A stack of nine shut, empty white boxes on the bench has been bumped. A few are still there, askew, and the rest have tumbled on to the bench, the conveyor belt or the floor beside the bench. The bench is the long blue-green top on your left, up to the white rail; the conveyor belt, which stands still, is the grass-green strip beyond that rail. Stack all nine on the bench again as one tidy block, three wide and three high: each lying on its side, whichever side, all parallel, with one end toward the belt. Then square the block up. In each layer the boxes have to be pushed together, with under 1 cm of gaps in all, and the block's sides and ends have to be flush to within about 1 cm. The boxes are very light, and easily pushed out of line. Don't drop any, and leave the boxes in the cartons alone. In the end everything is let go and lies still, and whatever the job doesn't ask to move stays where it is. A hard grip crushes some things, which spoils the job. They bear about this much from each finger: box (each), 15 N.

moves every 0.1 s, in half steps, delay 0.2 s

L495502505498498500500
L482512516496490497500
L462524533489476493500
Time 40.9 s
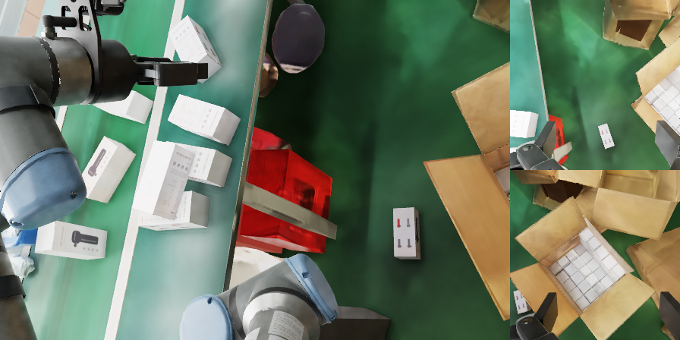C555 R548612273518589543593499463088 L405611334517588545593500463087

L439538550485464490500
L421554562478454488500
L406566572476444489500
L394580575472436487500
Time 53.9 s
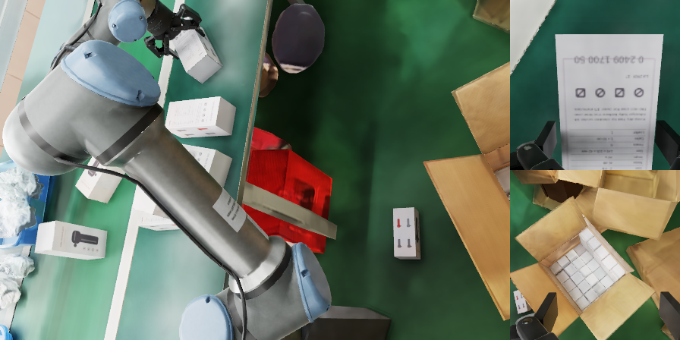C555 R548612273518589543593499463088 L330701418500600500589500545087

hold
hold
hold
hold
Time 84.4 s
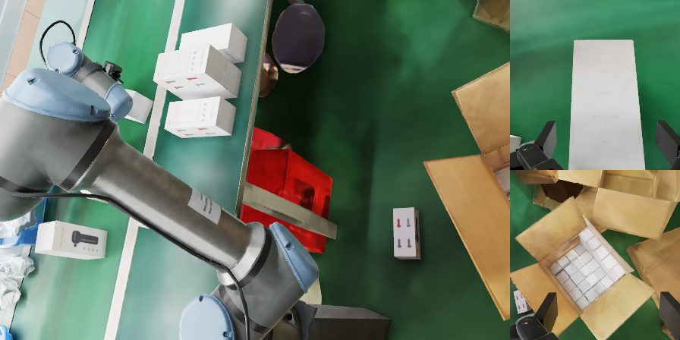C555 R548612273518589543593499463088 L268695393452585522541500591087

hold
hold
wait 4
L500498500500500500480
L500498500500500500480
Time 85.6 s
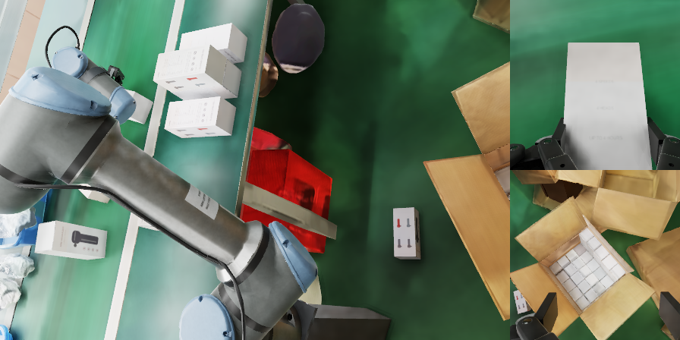C555 R548612273518589543593499463088 L265699394452585522541500591068

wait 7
L500486502
L500472502
L500458502
L500454502
L500470502
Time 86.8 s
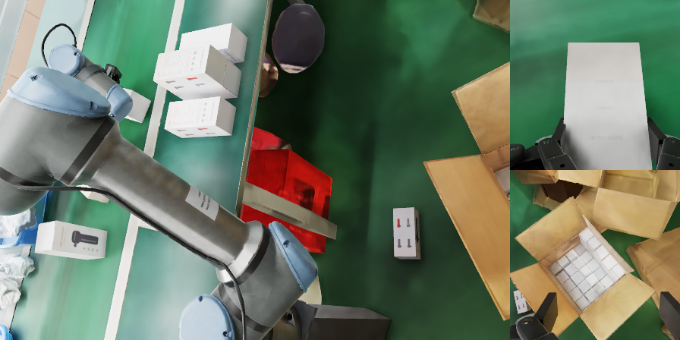C555 R548612273518589543593499463088 L265696394452585521541500591068

L500488502
hold
hold
L522482497500496500500
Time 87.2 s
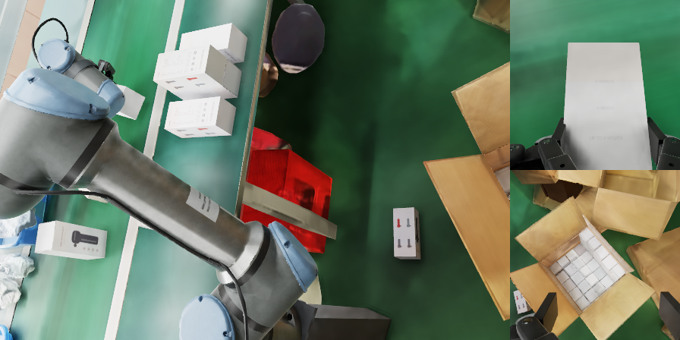C555 R548612273518589543593499463088 L265691394452585522541500591068

L575432487498490498500
L643370467498480496500
L690330441500474496500
L702330417500472498500
L678358408500476502500
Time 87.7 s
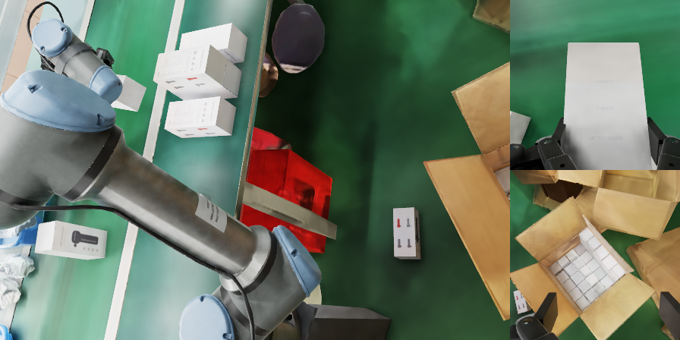C555 R548612273518589543593499463088 L281675390451586517533500595068

L620408429500484502500
L556460463500492502500
L513494490
L502504500
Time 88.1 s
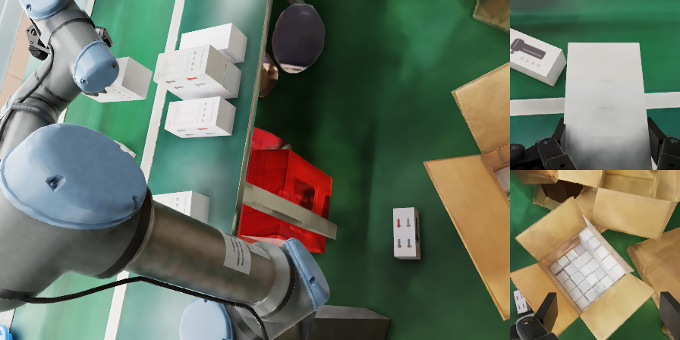C555 R548612273518589543593499463088 L310652377449585510519500598068

L502504500
L502504500
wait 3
L535512492
L609536467500496500500
L668556442500492502500
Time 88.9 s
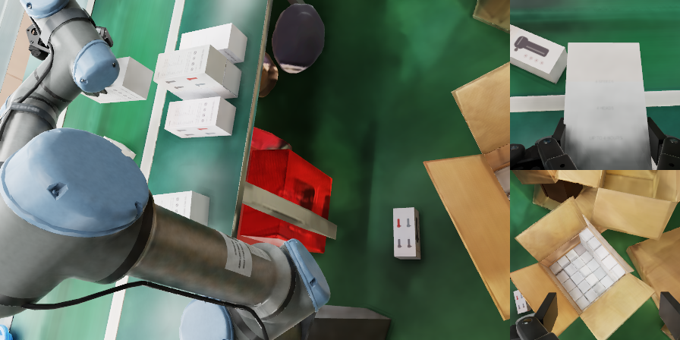C555 R548612273518589543593499463088 L311652376449586509519500598068

L652550439502494504500
L577524467
L519504490
hold
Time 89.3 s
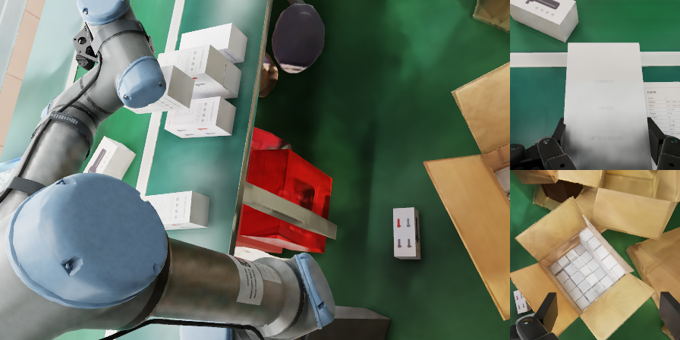C555 R548612273518589543593499463088 L335660367448585508516500599068

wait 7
L500524504
L498582504
L500632502
L502622496
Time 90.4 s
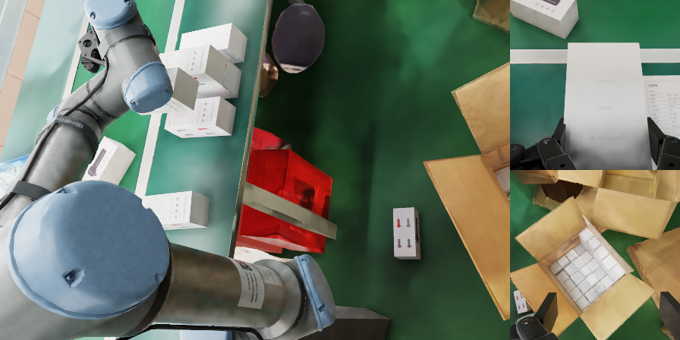C555 R548612273518589543593499463088 L336663367447585509516500599068

L502564496
L502518498
hold
hold
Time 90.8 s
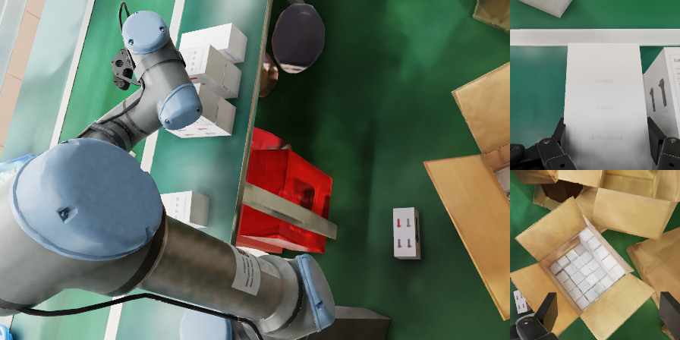C555 R548612273518589543593499463088 L336680366447585509516500599068

hold
L500502500500500498520
L500502500500500498520
L500500500500498500518
L500498502500500500505
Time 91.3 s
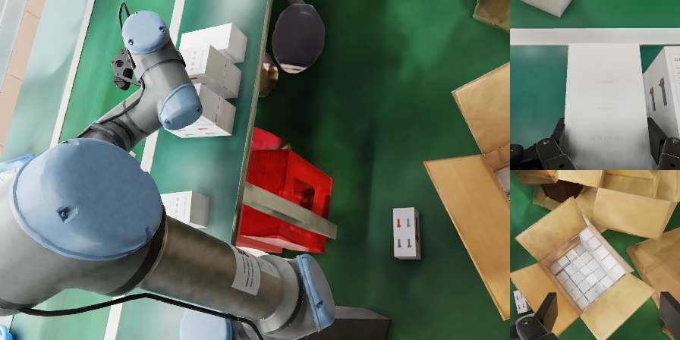C555 R548612273518589543593499463088 L337681366448585509516500599076

hold
hold
hold
hold
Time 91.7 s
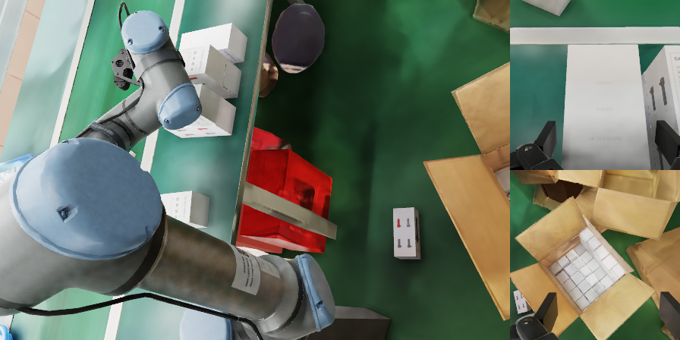C555 R548612273518589543593499463088 L337681366448585508516500599087

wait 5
L500474500
L500448500
L497422488499498492500
L495414474498496482500
L495442478498496484500
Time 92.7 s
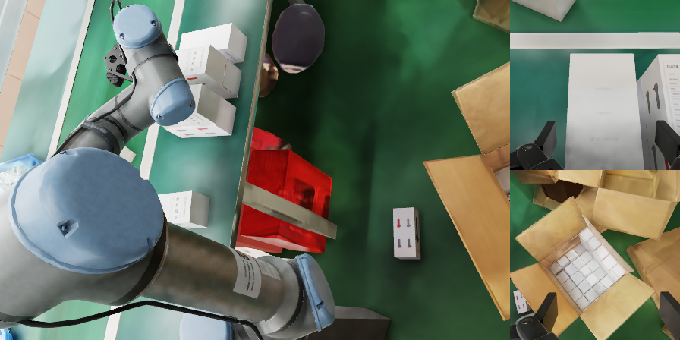C555 R548612273518589543593499463088 L337675366449585508516500599087

L499476492499498494500
hold
hold
hold
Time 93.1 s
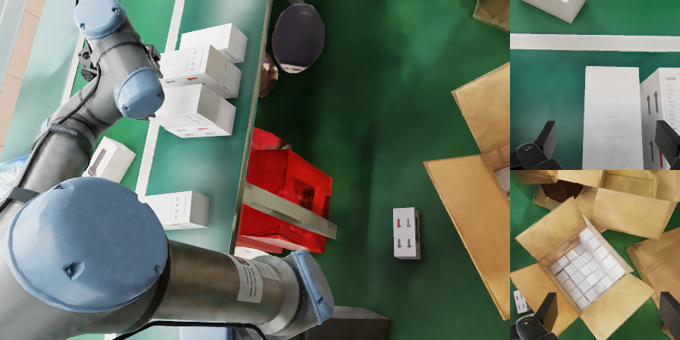C555 R548612273518589543593499463088 L336666363455589506513500599087

hold
L493506491500500498500
L473518463495498493500
L451536423490496483500
L436552385485494476500
L435562359486494469500
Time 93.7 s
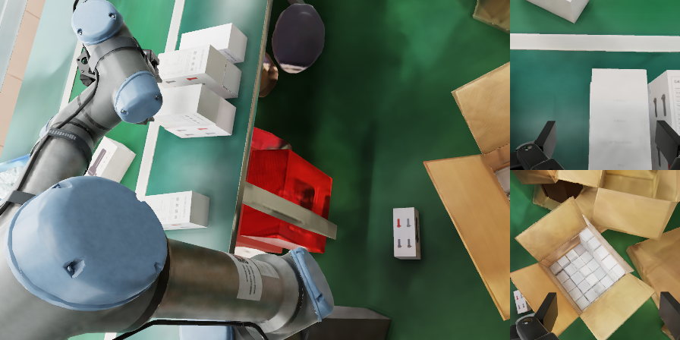C555 R548612273518589543593499463088 L334667361456589506513500599087

L445568345490494465500
L461568344495492462500
L480566351500492464500
L494558370504492467500
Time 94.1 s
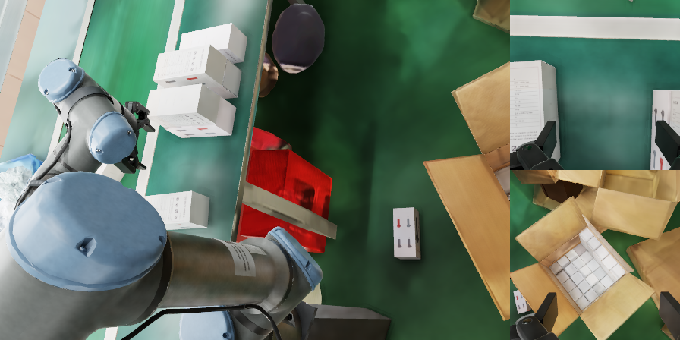C555 R548612273518589543593499463088 L322679334476597496510507599087

L505548395509492471500
L509536424510492479500
L509522455507496487500
L506510481
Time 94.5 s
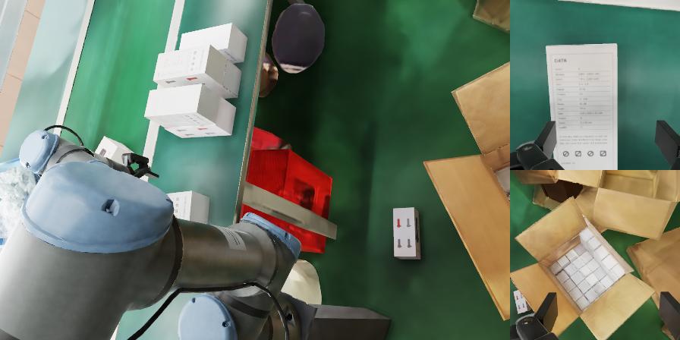C555 R548612273518589543593499463088 L320689311496600498505502600087

L503502496
hold
hold
hold
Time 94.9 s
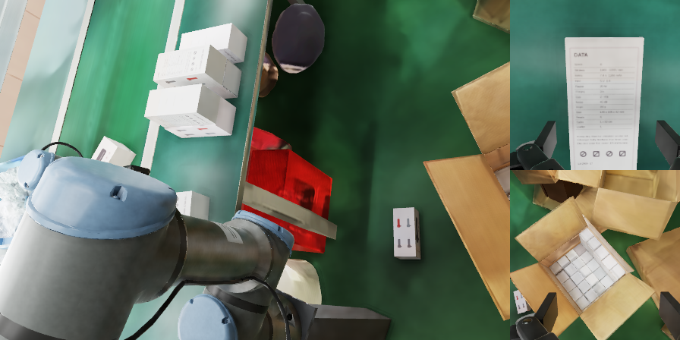C555 R548612273518589543593499463088 L321691307500600500505500600087

L500524500
L498562500
L498578500
L500550498
L500514498
L500500500
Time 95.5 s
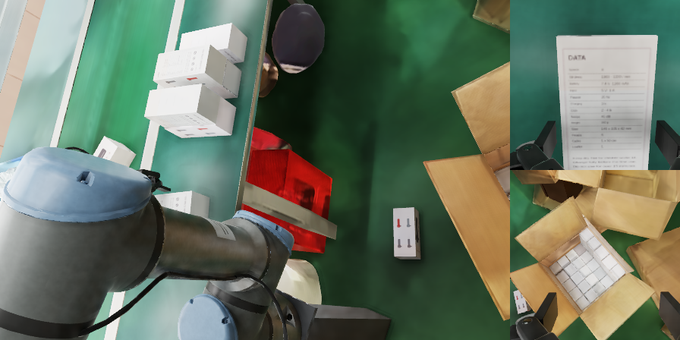C555 R548612273518589543593499463088 L321700307500600500505500600087

hold
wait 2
L500500500500500500481
L500500500500500500481
L500500500500500500483
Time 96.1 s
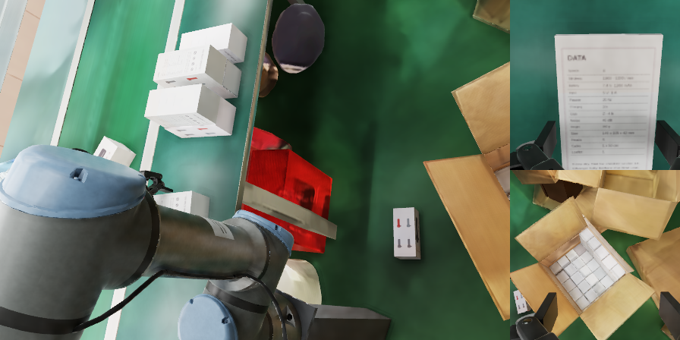C555 R548612273518589543593499463088 L321701307500600500504500600087

hold
hold
hold
hold
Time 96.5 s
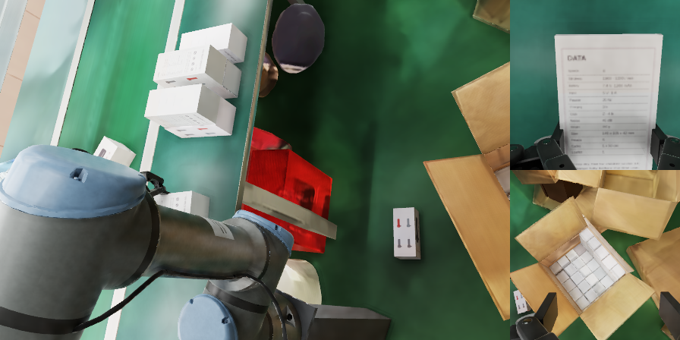C555 R548612273518589543593499463088 L321701307500600500504500600069

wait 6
L500474500
L500448500500498498500
L503418522
L507408543
L512402567
L513404575
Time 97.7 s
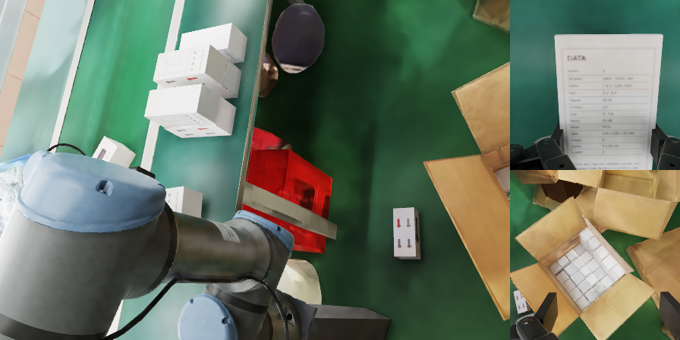C555 R548612273518589543593499463088 L322692309501600500504500600069

L516408581
L518408580
L512442551
L505476522
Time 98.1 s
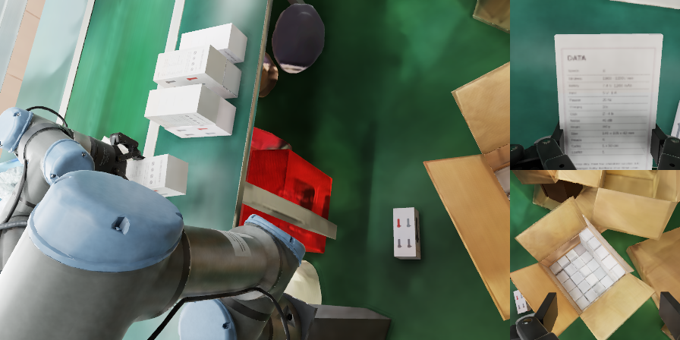C555 R548612273518589543593499463088 L324676321501600500504500600069

hold
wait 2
L495496511
L491486539500502500500
L484470586
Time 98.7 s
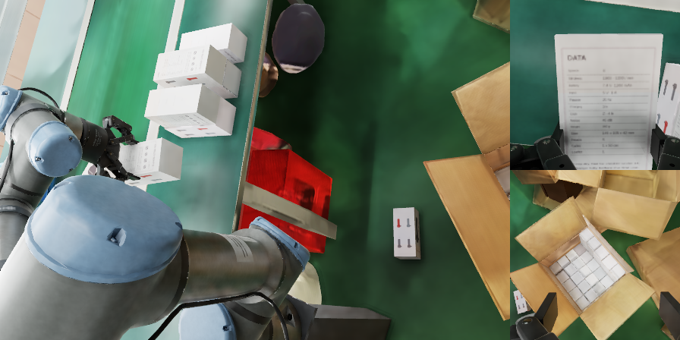C555 R548612273518589543593499463088 L326669328501600500504500600069

L483460631500506500500
L490458670500506500500
L508464698500508500500
L528474718500508500500
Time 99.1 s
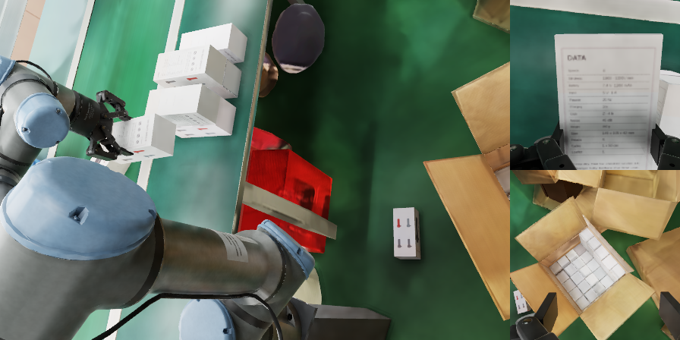C555 R548612273518589543593499463088 L323664345501600500506500600069

L551488722500510500500
L572502715500508500500
L588512695500508500500
L590518664
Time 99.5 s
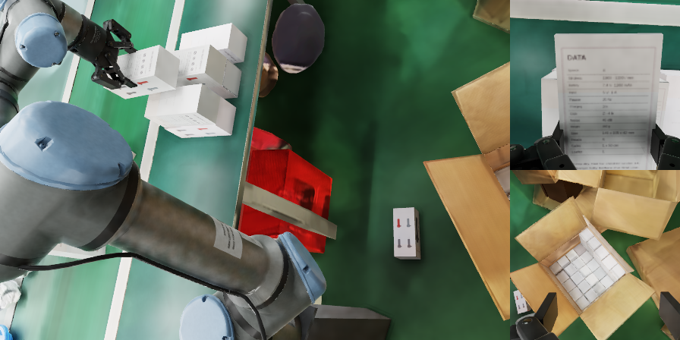C555 R548612273518589543593499463088 L328660384501600500511500599069

L579520623500504500500
L553516576
L524506533
L505500507
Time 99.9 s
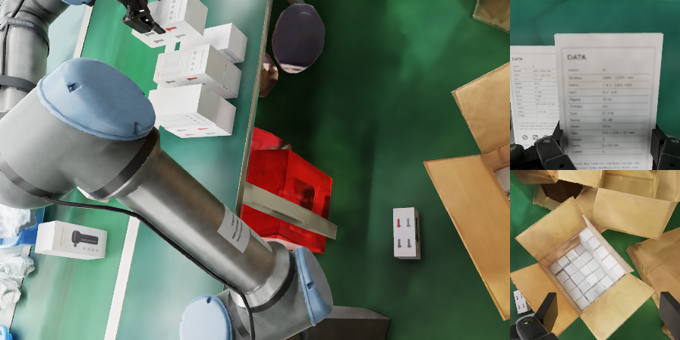C555 R548612273518589543593499463088 L342662411501600500514500599069

hold
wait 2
L500540504
L500614504
L502646500
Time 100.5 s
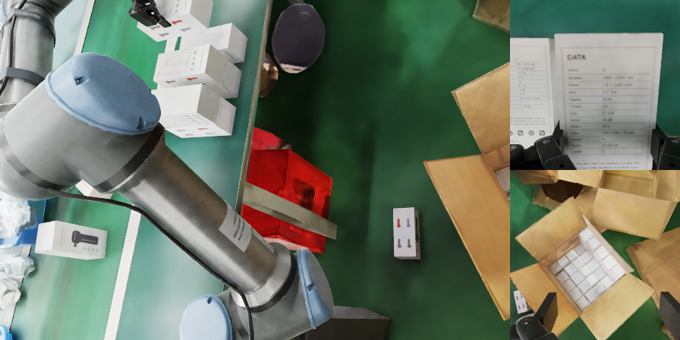C555 R548612273518589543593499463088 L345663415501600500515500599069

L502594496
L502528498
hold
hold
